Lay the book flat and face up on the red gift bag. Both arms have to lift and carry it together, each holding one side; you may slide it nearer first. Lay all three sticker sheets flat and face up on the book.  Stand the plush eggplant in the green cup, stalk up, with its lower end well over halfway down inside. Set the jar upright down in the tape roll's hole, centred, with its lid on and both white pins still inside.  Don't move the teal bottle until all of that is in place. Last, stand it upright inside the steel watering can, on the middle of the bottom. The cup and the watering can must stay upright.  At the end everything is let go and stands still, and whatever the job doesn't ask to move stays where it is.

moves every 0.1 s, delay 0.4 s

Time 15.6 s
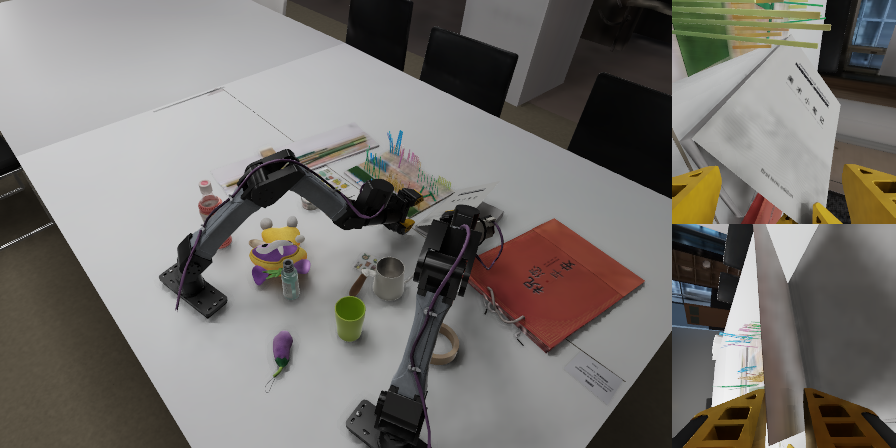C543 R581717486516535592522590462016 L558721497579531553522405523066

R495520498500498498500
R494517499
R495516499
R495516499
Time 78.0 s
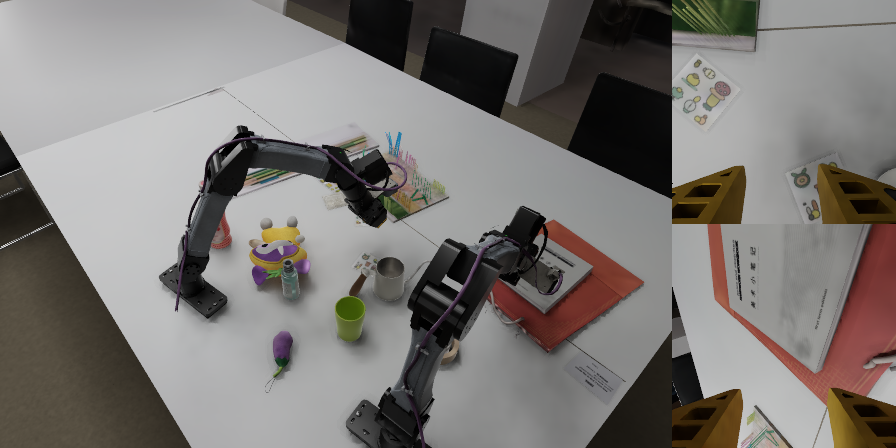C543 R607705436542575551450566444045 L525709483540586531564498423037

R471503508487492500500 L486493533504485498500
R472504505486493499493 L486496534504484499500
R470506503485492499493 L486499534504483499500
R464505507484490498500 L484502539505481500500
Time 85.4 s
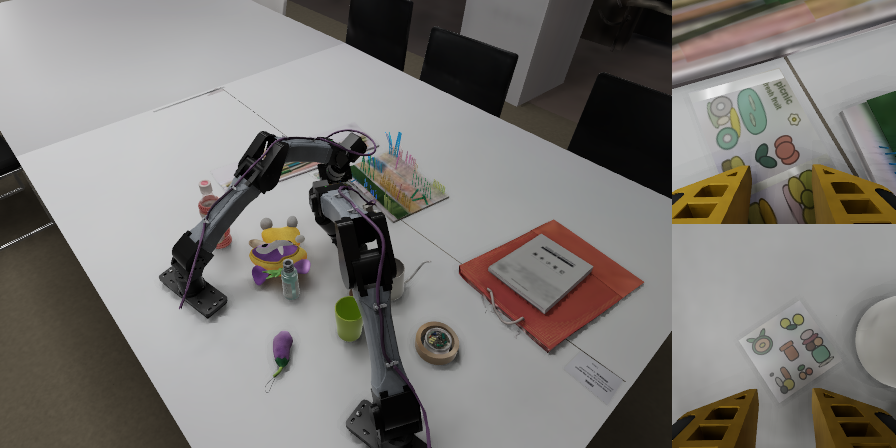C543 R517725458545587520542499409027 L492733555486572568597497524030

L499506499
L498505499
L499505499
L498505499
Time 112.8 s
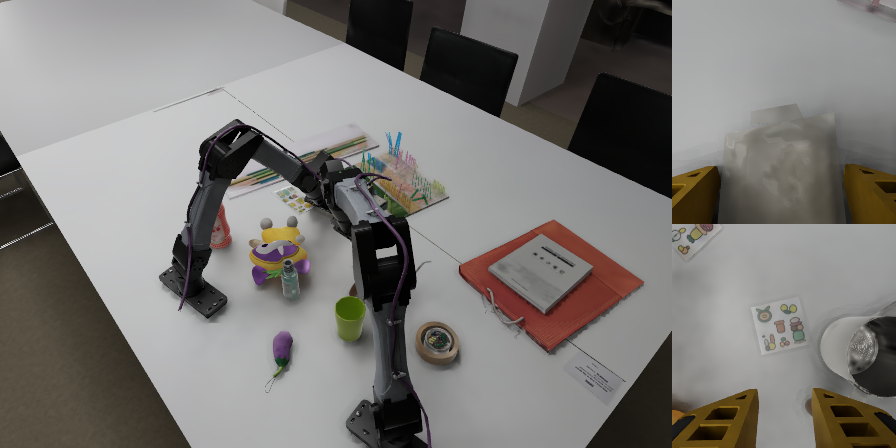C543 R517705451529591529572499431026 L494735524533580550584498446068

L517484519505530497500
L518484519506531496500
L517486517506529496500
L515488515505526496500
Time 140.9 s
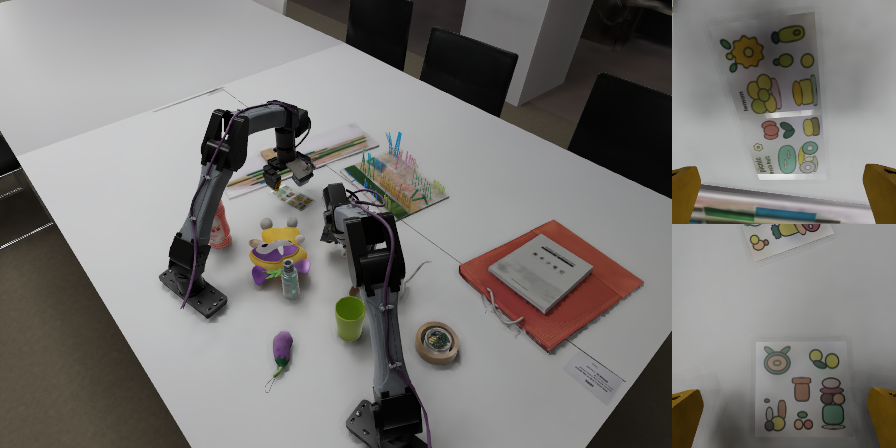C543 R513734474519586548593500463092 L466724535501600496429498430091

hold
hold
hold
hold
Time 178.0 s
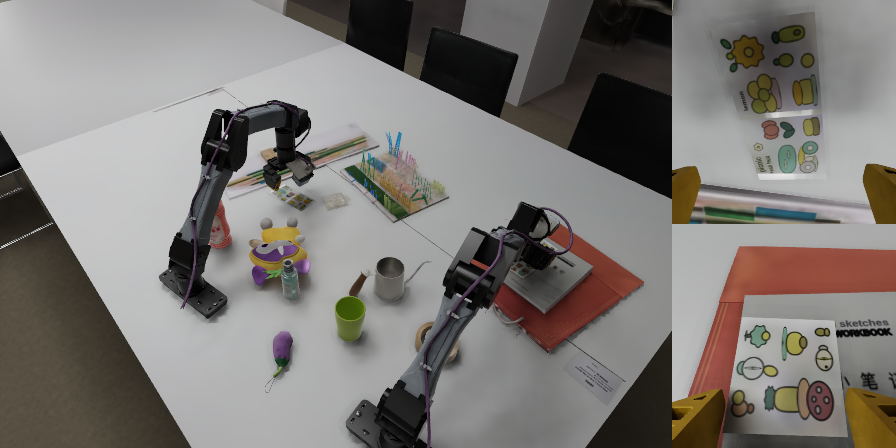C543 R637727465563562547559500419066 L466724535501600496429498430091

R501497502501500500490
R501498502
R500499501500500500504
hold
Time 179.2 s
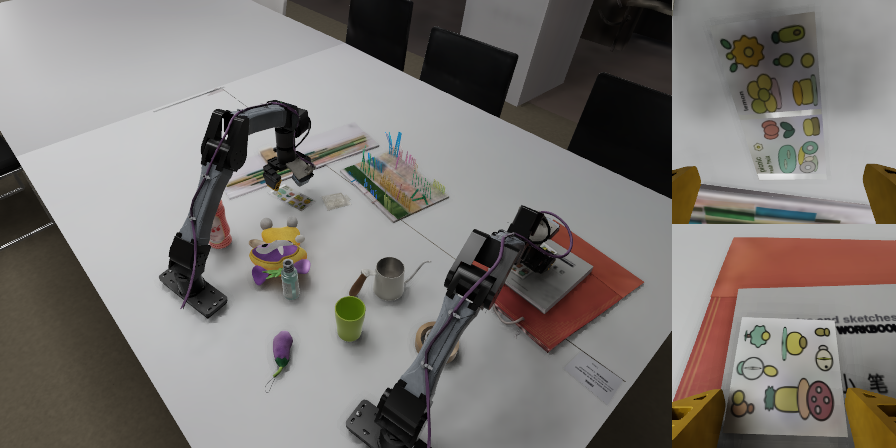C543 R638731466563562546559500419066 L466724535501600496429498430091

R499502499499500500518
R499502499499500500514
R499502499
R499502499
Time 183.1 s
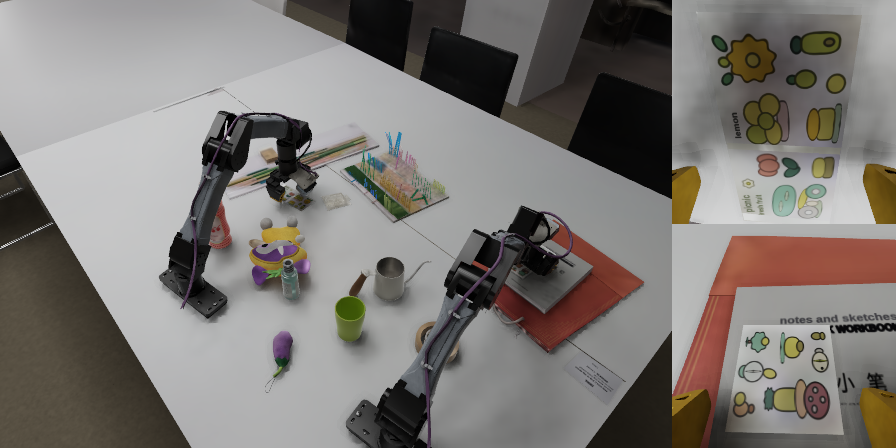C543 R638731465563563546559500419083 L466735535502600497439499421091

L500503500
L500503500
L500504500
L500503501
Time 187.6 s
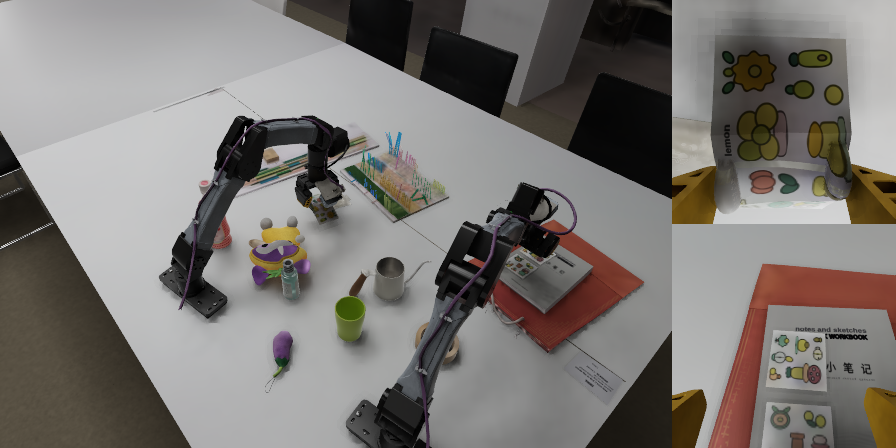C543 R629710463559564550565499424088 L491726512497600494417494444066

R467485505501490501500 L527486473502514496500
R474481504502492500500 L520486482502511496500
R477476505503493500500 L519487487502509496500
R479471505505493499500 L518487491502508496500
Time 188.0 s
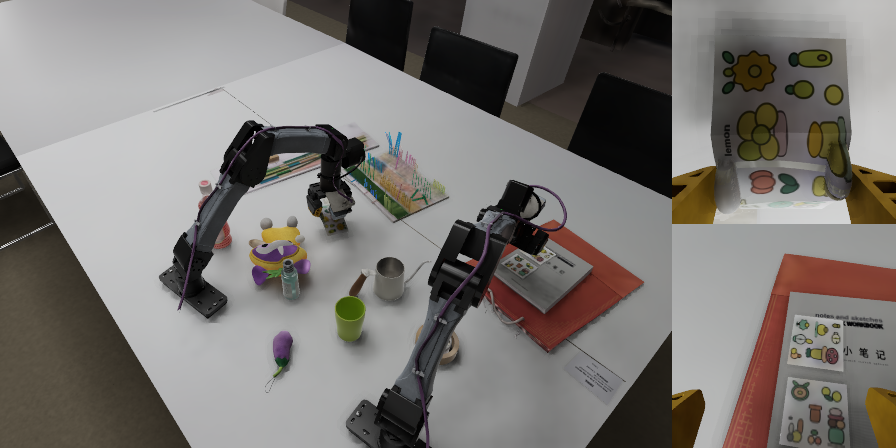C543 R620710463554566552570499429091 L500726500496600494410494458066

R480469504505493499500 L519487492502507495500
R481469504505493499500 L517486491502507496500
R483468506506494499500 L515485493502506496500
R485469505506495499500 L514484496502505496500
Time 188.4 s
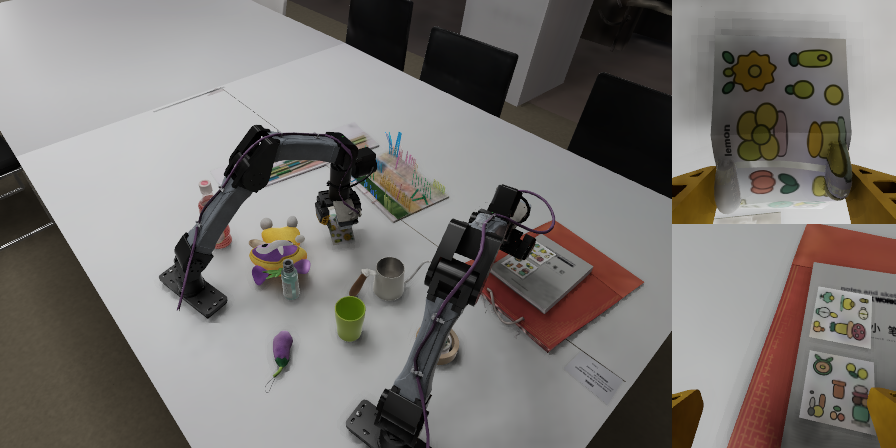C543 R614715463549570552574497433092 L505726492495600494406493467066

R485470505505495499500 L511485497502505496500
R486469505505495499500 L510485497502505496500
R486469505505495499500 L510485496501505496500
R487469504505496499500 L511485496501505496500
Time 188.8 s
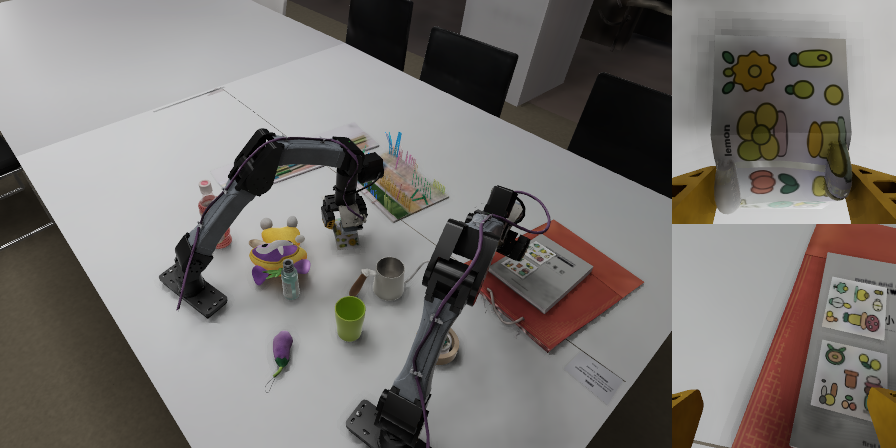C543 R610716462545572553577498437092 L510727488495600495404494473066

R489468504506496499500 L509485498501503496500
R490468504506497498500 L507484500501503497500
R492467504507497498500 L505483501501502497500
R493466504507497498500 L504483502501502497500
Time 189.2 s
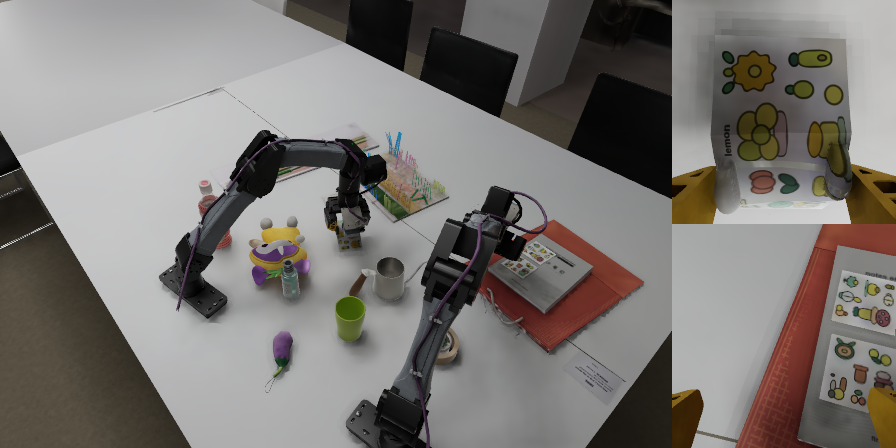C543 R607717463543573553579498438092 L512728486496600495403495476066

R494465505507497498500 L502483501501502497500
R494464506507498498500 L502483500501502497500
R495468505507498498500 L502484500
R496477504505499498500 L501485500
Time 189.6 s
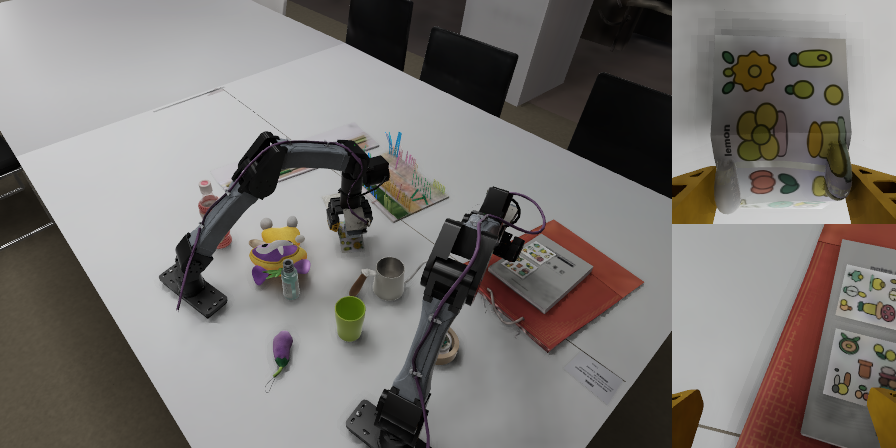C543 R606718462542574552579498439092 L513728486496600496403495477066

R498490502 L500487500
L499489499
R501503501 L499489499
R501503501 L500490500
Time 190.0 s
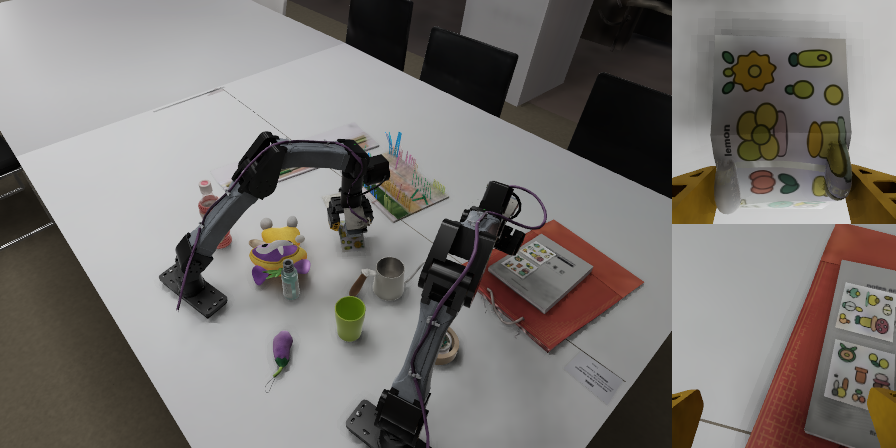C543 R605710463543570557580499440092 L514727486497600496402496479066

R501503501 L501492500
R501503501 L500497500
R501503501
R501503501 L500502500
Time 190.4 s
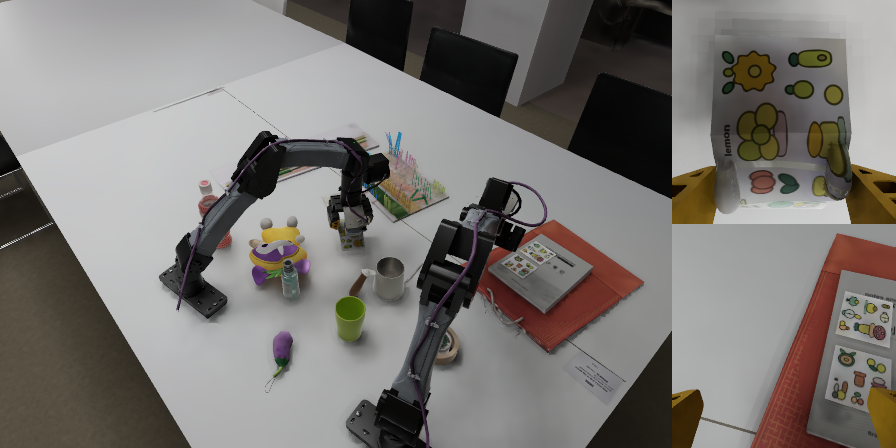C543 R605708464543569558581500441092 L514725486497600496402497479066

R501503501 L500502500
R501503501 L500502499
R501503501 L500502500
R500503501 L500502500
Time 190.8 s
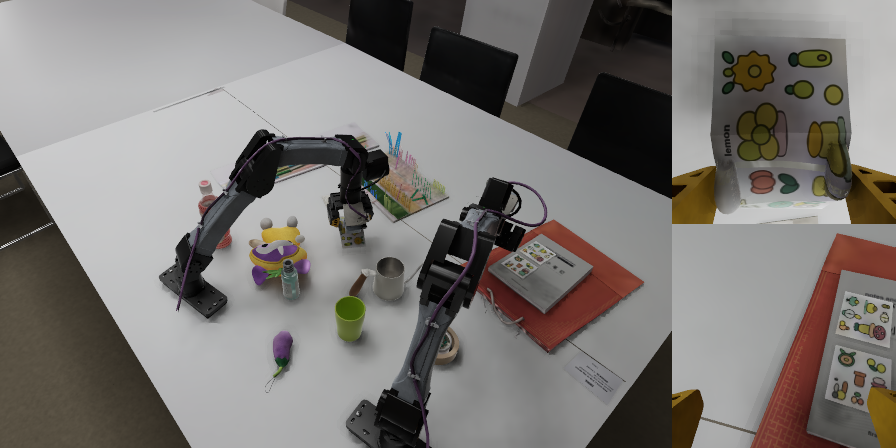C543 R605708464543569558581500441092 L514724486499600497402498479066

R500503501 L500502499
R500503501 L500502500
R501503501 L500502500
R501503501 L501512496
R501503500 L502520493
R500503500 L502526492
R500503500 L506524493
R500504499 L508520495501499497500
R500504499 L509516498501498497500
R500503499 L507515499501498498500
R500502499 L507515500501497498500
L505518500501497498500
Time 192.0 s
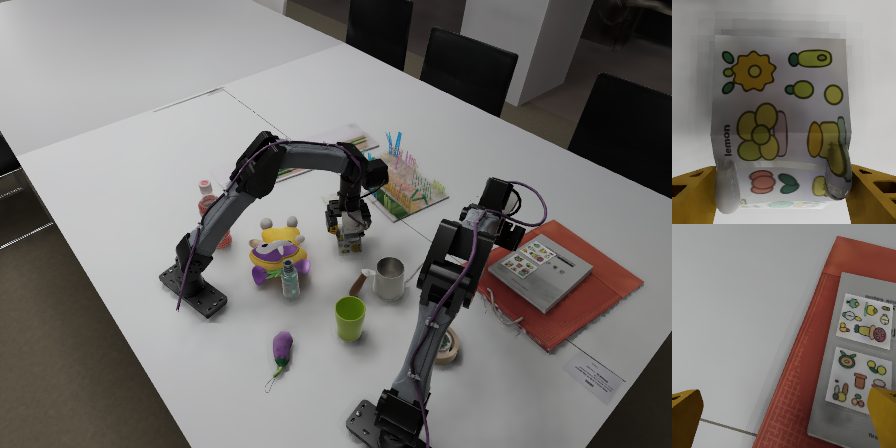C543 R605708464543569558581500441092 L512729483496600496402495481066

L503520499
L503520499
L505516500
L505514500
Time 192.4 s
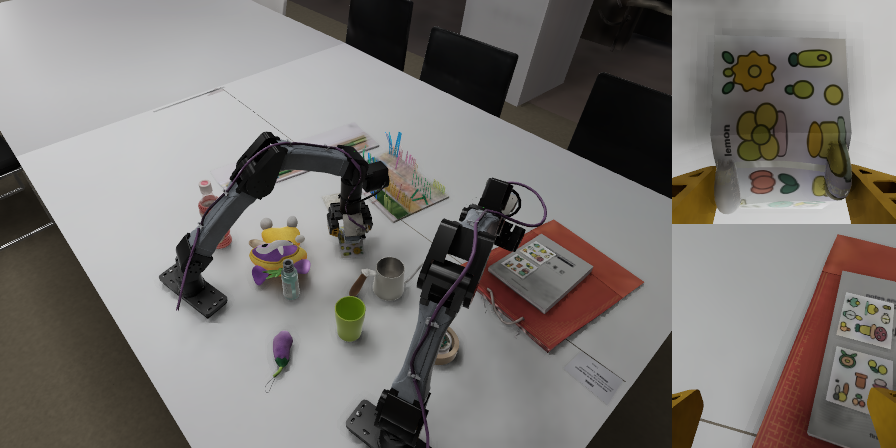C543 R605708464543569558581500441092 L513731483498600496402497481066

L504513500
L503513499
L503512499
L502512499
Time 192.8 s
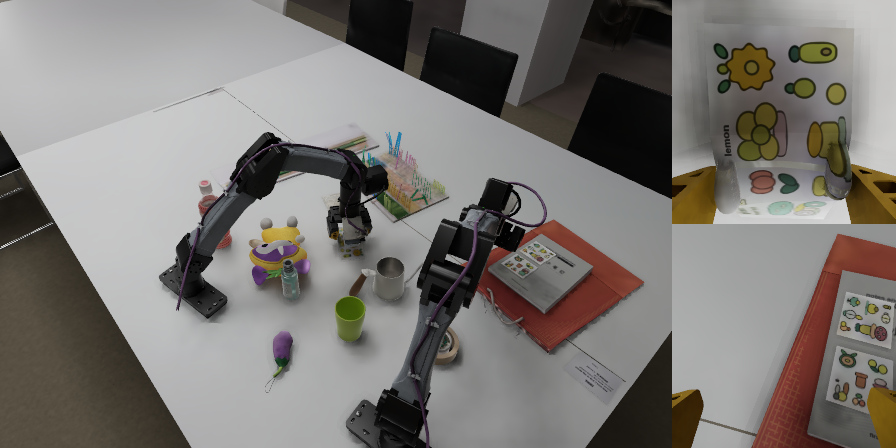C543 R605708464543569558581500441092 L513733483498600497402497481066

L502511499
L501510499
L500508500
L499508500
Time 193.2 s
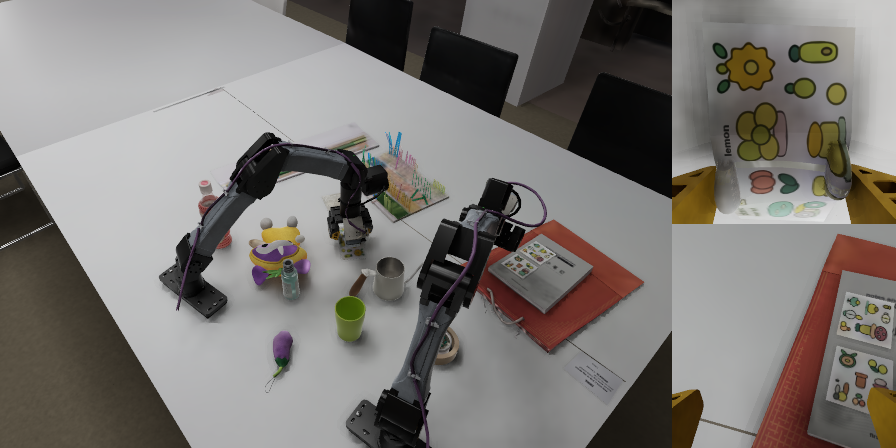C543 R605708464543569558581500441092 L514734483499600497402499480066

L498507500
L498504500
hold
hold
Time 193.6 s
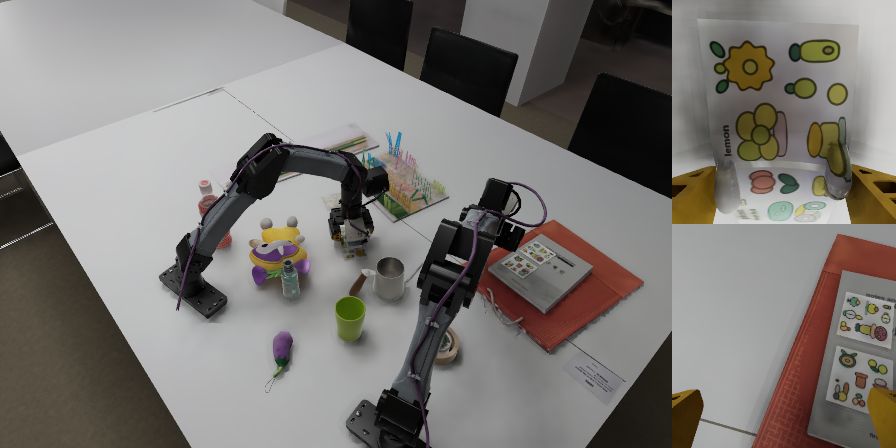C543 R605708464543569558581500441092 L515735483500600498402500479066

L499499500500501501519
L499499500500501501519
L499499500500501501512
hold
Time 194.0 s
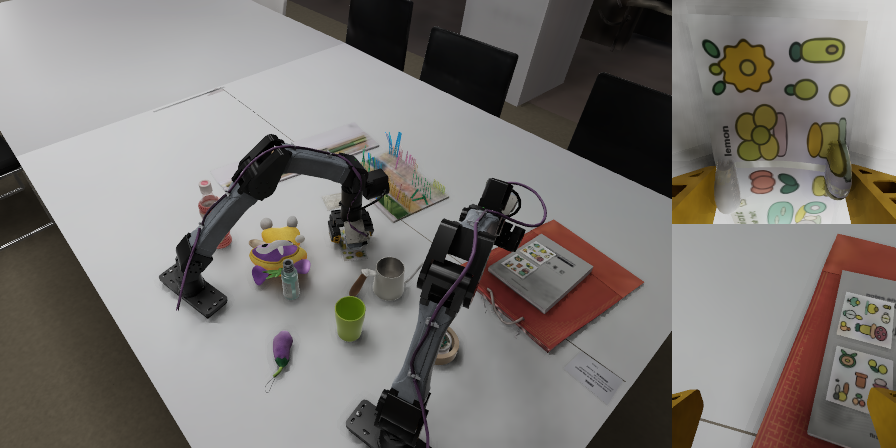C543 R605708464543569558581500441092 L514736483499600497402498479066

hold
hold
hold
hold
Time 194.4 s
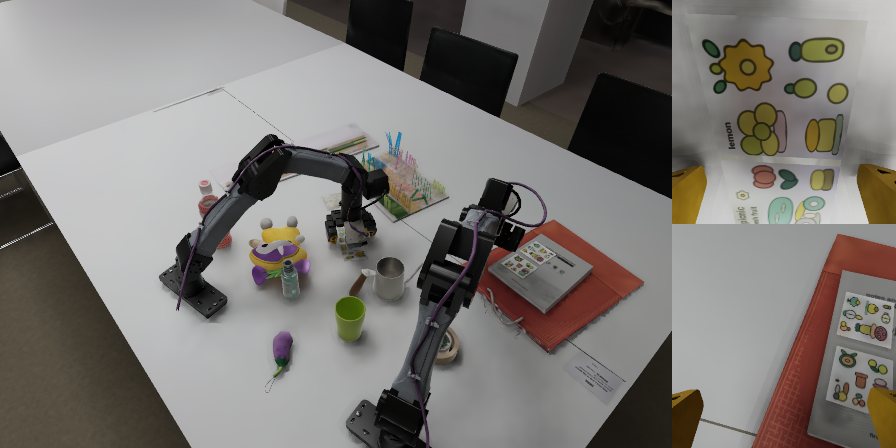C543 R605708464543569558581500441092 L514736483499600497402498479084

L500498500
L500498500
hold
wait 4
L500485501
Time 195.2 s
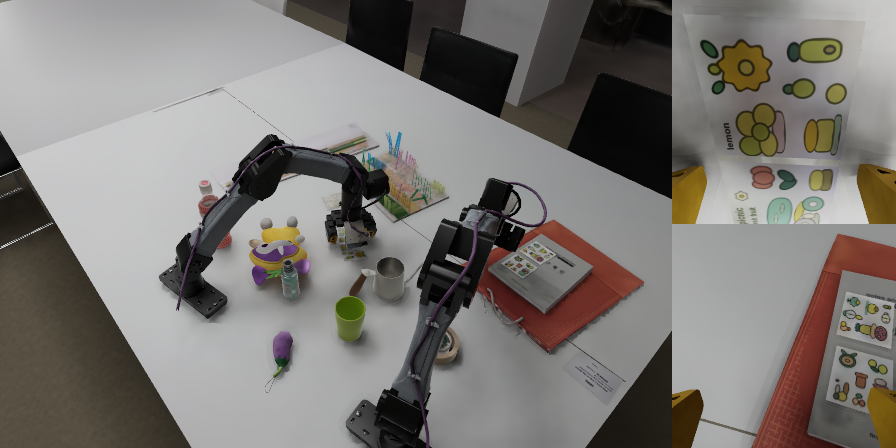C543 R605708464543569558581500441092 L514737483498600497402498479084

L500470501
L501459496501499498500
L500453490502498497500
L498457487502498497500
L501449482504496493500
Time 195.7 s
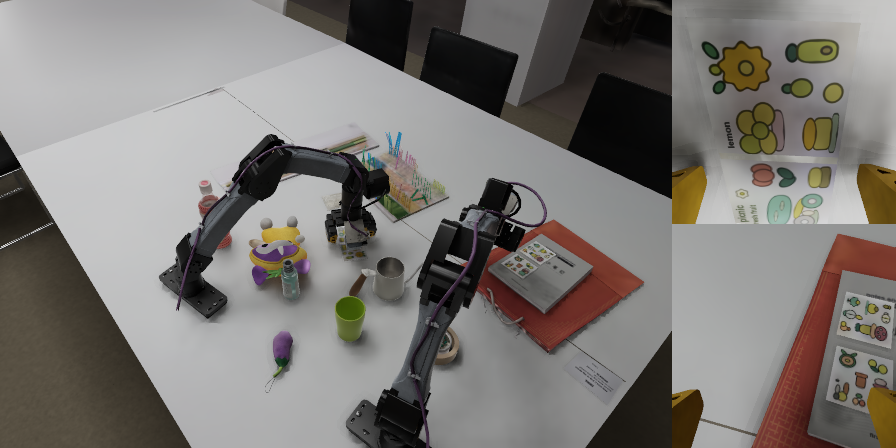C543 R605708464543569558581500441092 L515735483498600497402497479084

L503443480506494489500
L502440477507493488500
L498454482505493491500
L495463480504492492496
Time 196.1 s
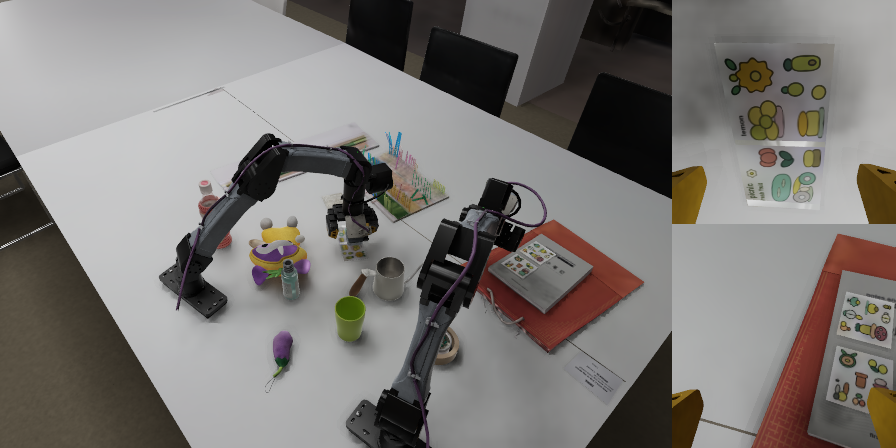C543 R605708464543569558581500441092 L515729480497600496402496481084

L491470476503491494500
L490468470504491493500
L495468477504492492500
L493470475503491492500
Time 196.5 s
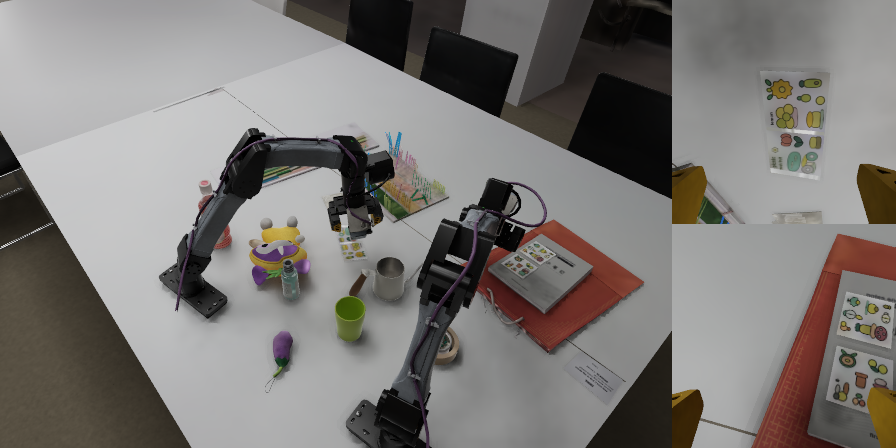C543 R605708464543569558581500441092 L518713472507600501402507481083

L490476473502490493500
L487479467502490495500
L491480473502491494500
L490479472502491494494
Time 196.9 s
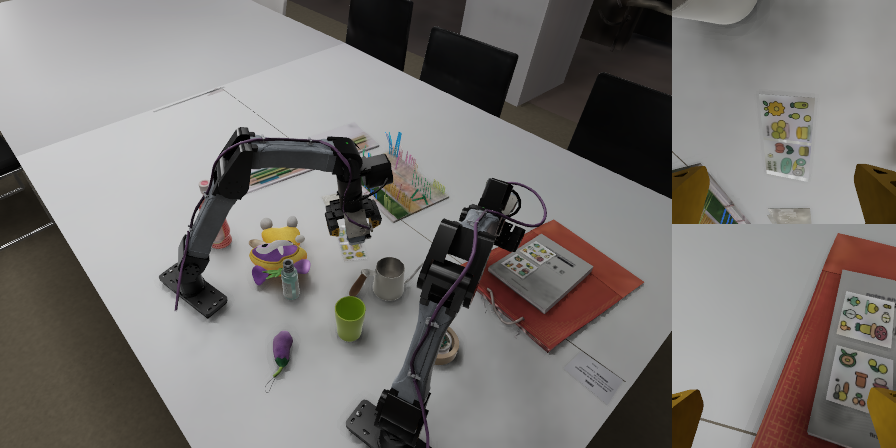C543 R605708464543569558581500441092 L517707462510599504403511479080

L486481472502491495494
L483481467502491496500
L486482474502492496500
R486497502500496500500 L485484473502492496500
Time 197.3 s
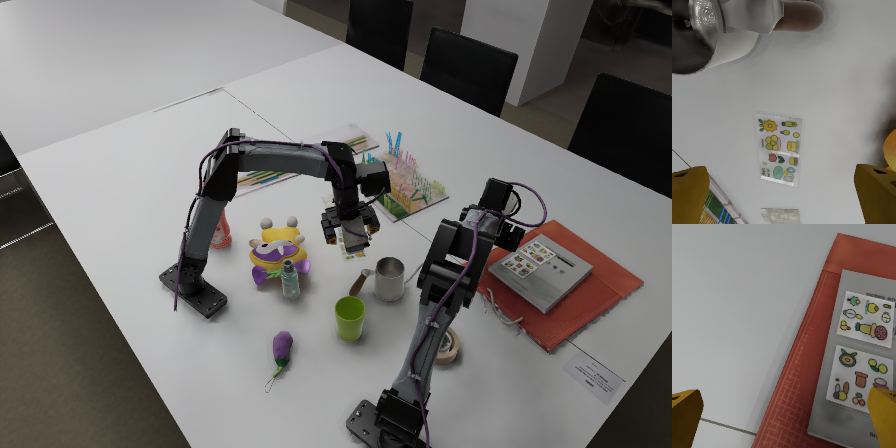C543 R605709464543569558581500441092 L515704452511599506404512476079

R471493505501493500500 L483486473502491497500
R458489507502490499500 L480486468502491497500
R463480509504490498500 L483486474502492496500
R464470510506490497500 L482488475502492497500
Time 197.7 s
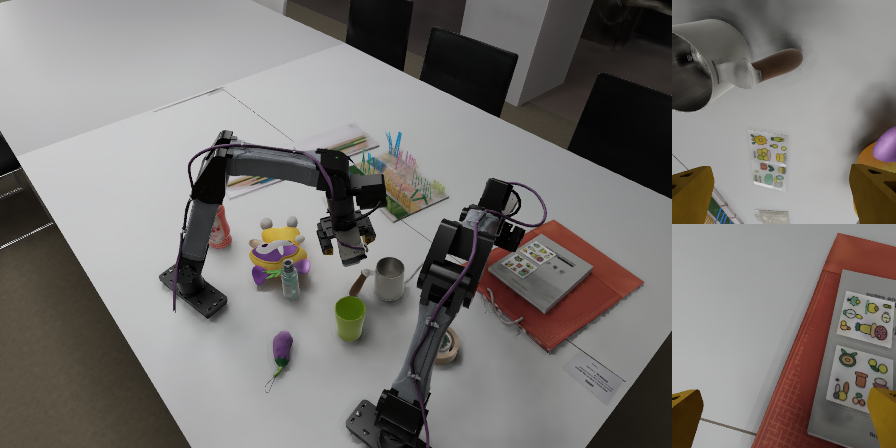C543 R605709464543569558581500441092 L512701440512599507404513475075

R465463511508489496500 L481489475503492497500
R460466511507488496500 L479491470503493498500
R465469511507489496500 L482491476502494498500
R465475512506489496500 L480490477502493498500
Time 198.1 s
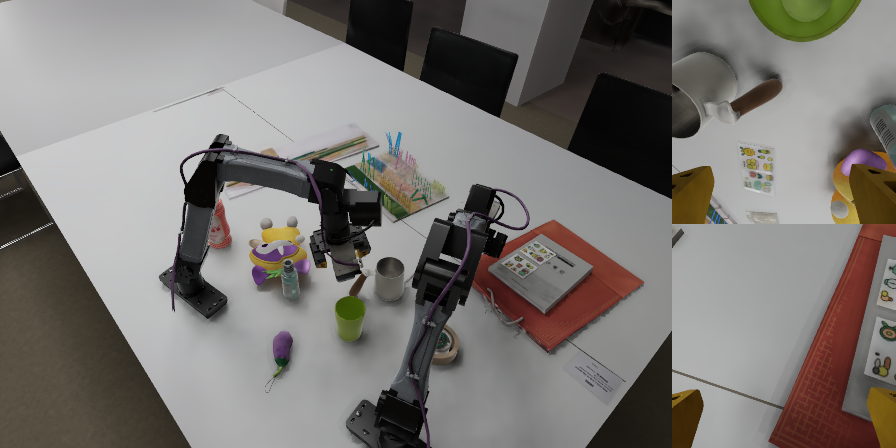C543 R595716463536574556584499446092 L509700430511599509404513474075

R465480511505488496500 L479490477503493497500
R460482512505487497500 L477491472504493497500
R467478512506489497500 L481491477503495497500
R466477513507489497500 L480493479503496497500
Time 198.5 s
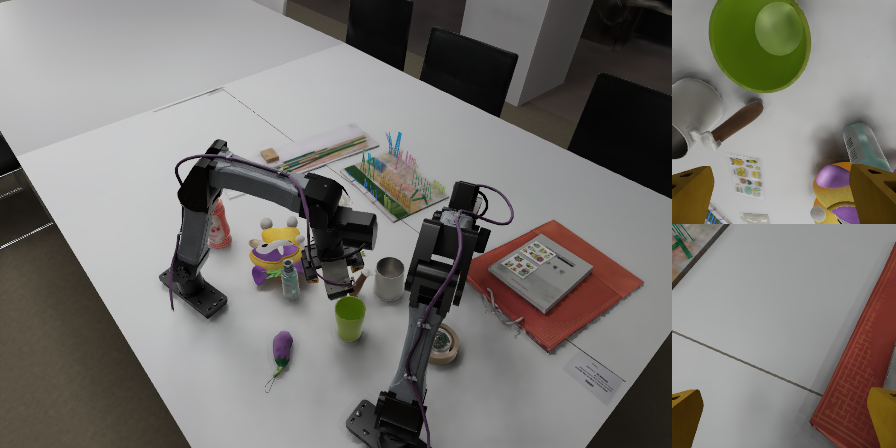C543 R582714465530574560589500455092 L504700417509599512404511475075

R465477513507488497500 L480495479503497497500
R458479513507486497500 L477496474504498498500
R466476513507488497500 L480497479503498498500
R465475514508488497500 L480503482503500500500
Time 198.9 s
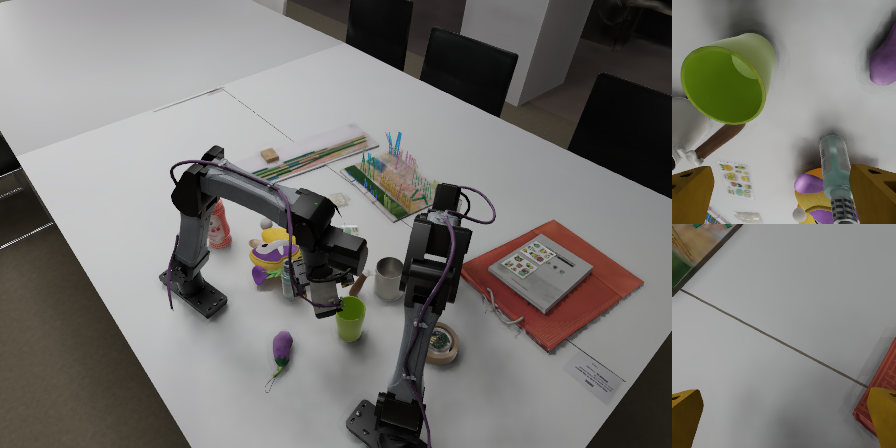C543 R571718466523577560593500464092 L498700407507599515403511476075

R464475514508488497500 L480509483503503501500
R457477515508486497500 L476515480504506502500
R465477513508488498500 L479515484504505502500
R465479513508488498500 L481522487504505503500
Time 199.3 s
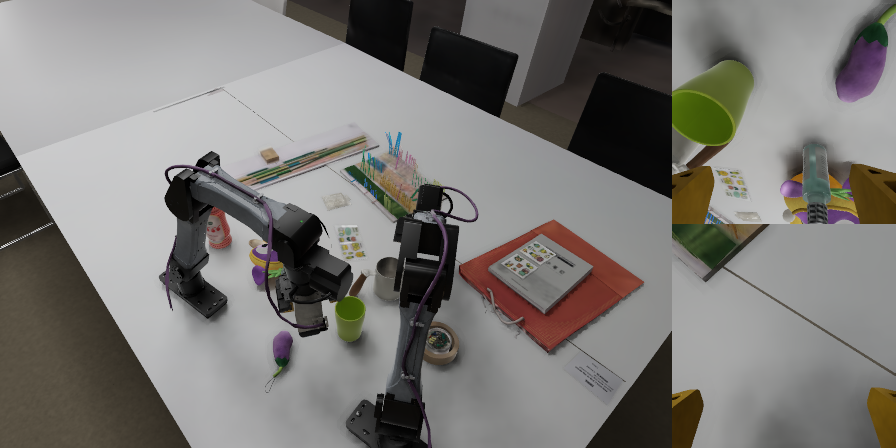C543 R561720467517578560596500473092 L492699397508598517402511481075

R464481513508488498500 L482529491504504503500
R458484514507486498500 L480537490505505505500
R463485513507488499500 L486530489503503502500
R463490514506488499500 L490532491502502501500
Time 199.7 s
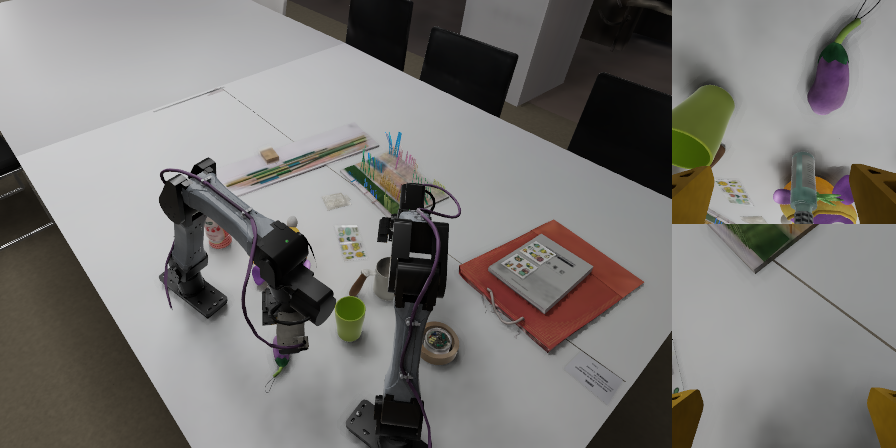C543 R548720470510578561599500484092 L485702389506598519401508491075

R464494515506488499500 L491536496501501501500
R460498516506487499500 L489542499502501501500
R464498516506488499500 L492537498501500501500
R469497517506490499500 L497523496
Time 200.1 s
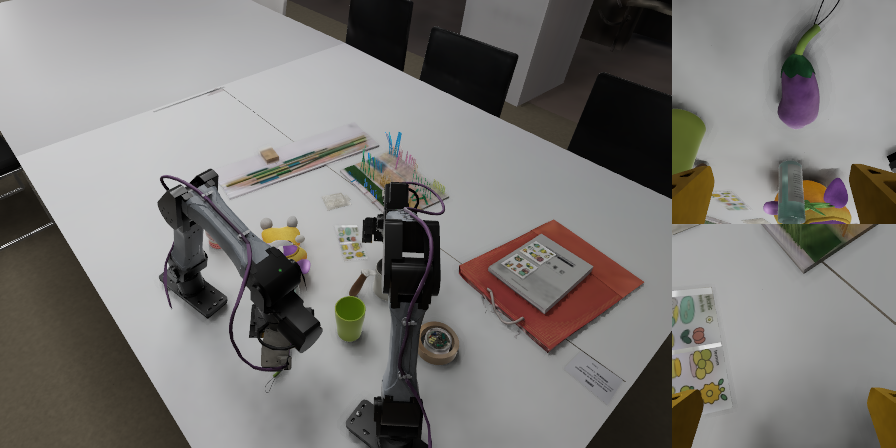C543 R537720471503578563600501495092 L478711386500597526400500499075

R476495517507492499500 L503512496497498497500
R478494518507492499500 L503506497497498497500
R479492519508492499500 L501506499498498497500
R481489519508493500500 L500505500498498498500
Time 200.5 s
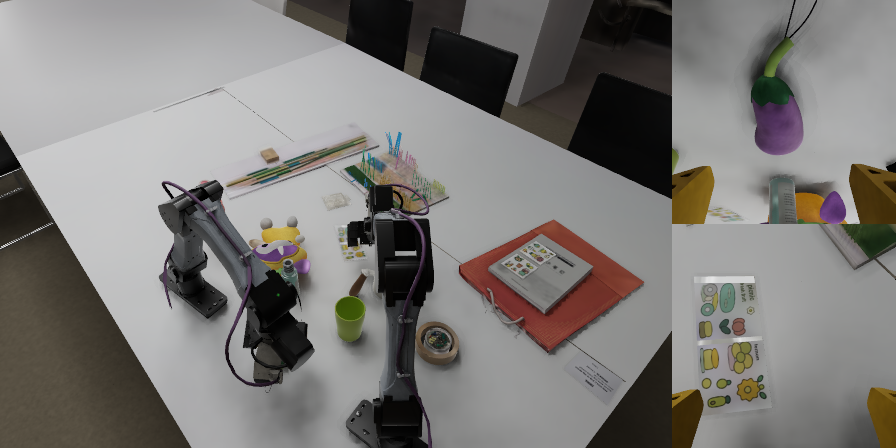C543 R527724471497579561600501504092 L473721386496595530400495503075

R483487519508494500500 L500505500498498498500
R484485519508494500500 L500503499498498498500
R485485519509494500500 L501500499498498498500
R485486519508494500500 L501498499499498498500
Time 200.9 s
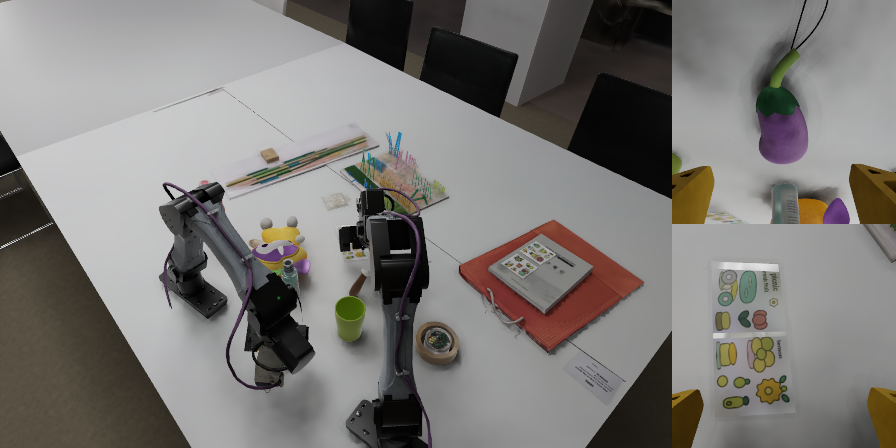C543 R522728471494580560600501509092 L474723385497596529400496503075

R485487518508494500500 L501497499
R487486518508495500500 L500497500
R489484517508496500500 L500497500
R491483517508496500500 L500497500
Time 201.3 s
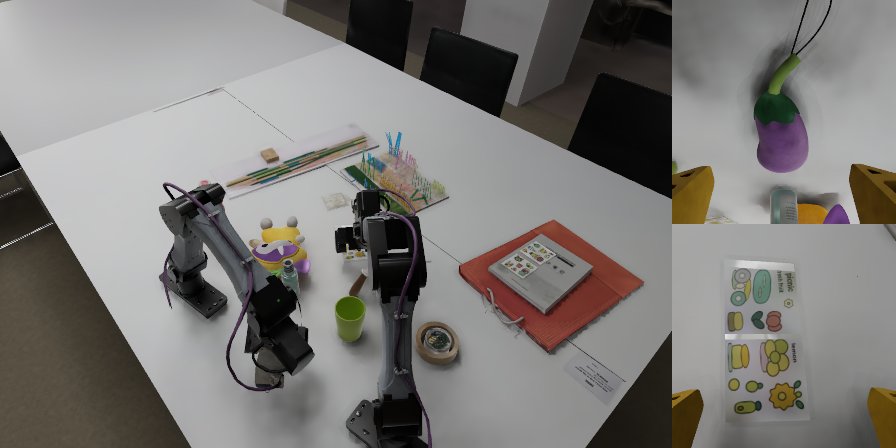C543 R519729472492580560599501512092 L474724385498596529400497502075

R492482517508496500500 L500497500
R492482517508497500500 L500497500
R492483517508497500500 L500497500
R493485514507497500500 L500498500
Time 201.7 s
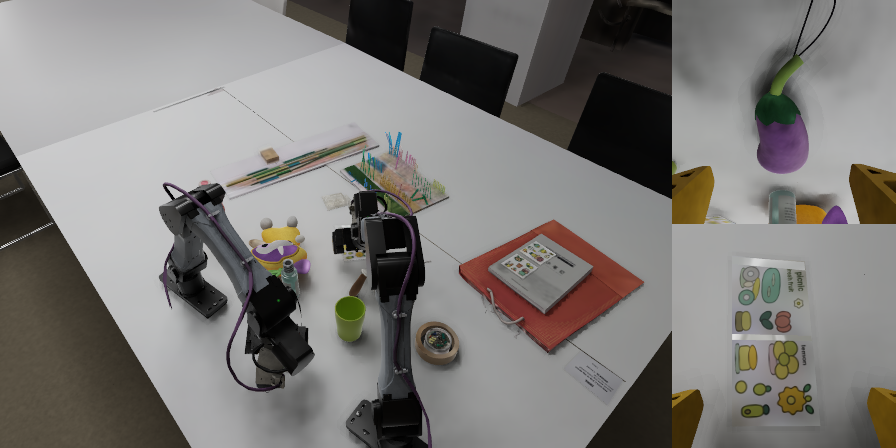C543 R517730472491580559599501514092 L474724385498596529400498501075

R496491509505498500500
R499497504
hold
hold
hold
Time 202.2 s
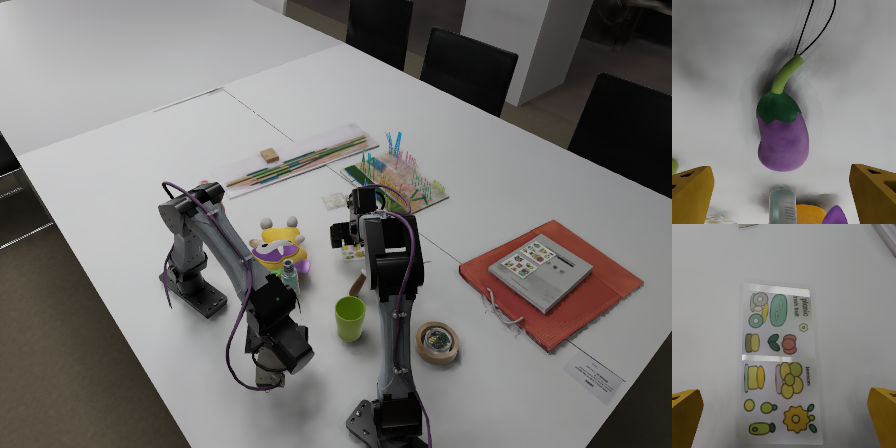C543 R515726476489576564599501516092 L474724385499596528400498501075

hold
R497511506500499500500
R495519511
R493524514
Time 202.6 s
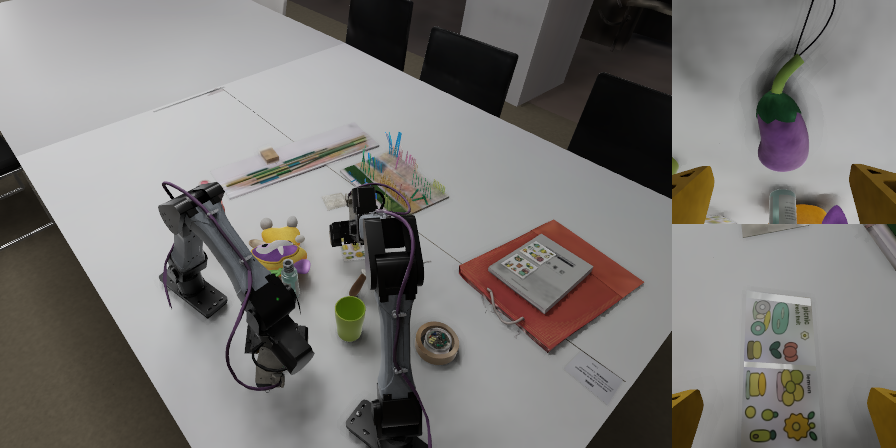C543 R515726477489575565599500517092 L474724385499596528400498501075

R493521512
R493512511501499500500
R495505511
R497501509
R498503505
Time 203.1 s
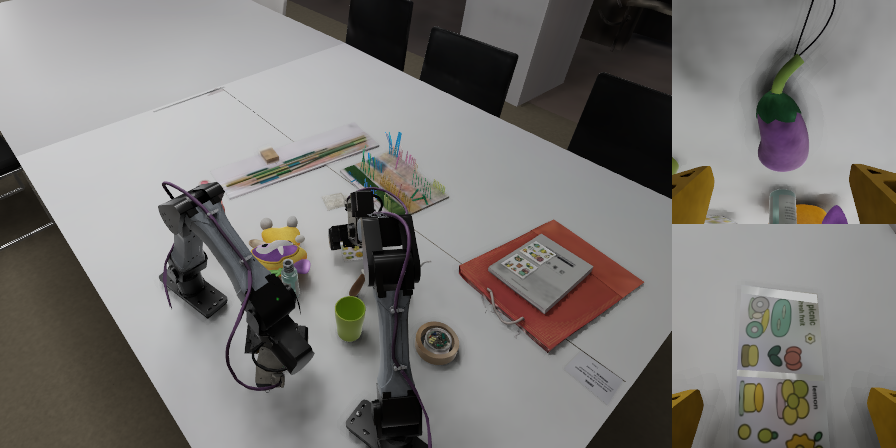C543 R514733479489576564598500517092 L474724385499596528400498501075

R499505502
R499507501
R499509501
R499510500
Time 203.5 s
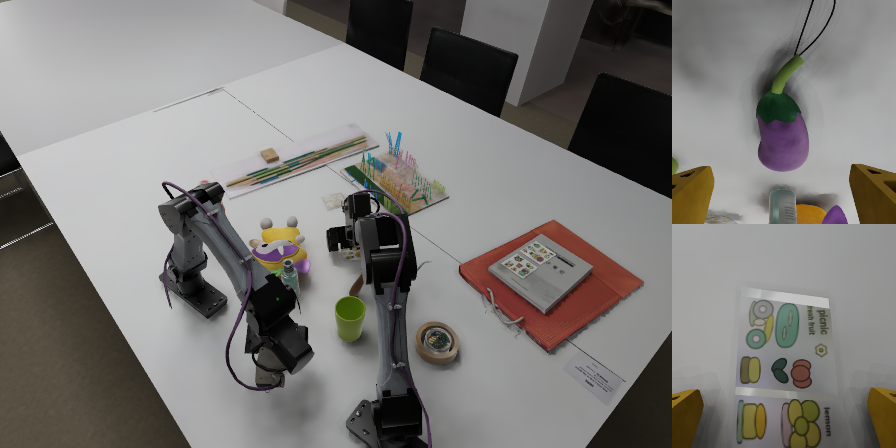C543 R513736482488576564598500518092 L474724385499596528400498501075

R499509499
R499506499
R499504498
R499505497
